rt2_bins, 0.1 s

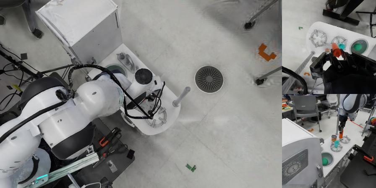R 576 -59 184, -1 1 -100, -32 95 1, 35. Camera 391 -257 1376, 15 17 -97, 75 -66 0

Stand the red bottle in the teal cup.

0 129 134 126 128 128 128 255
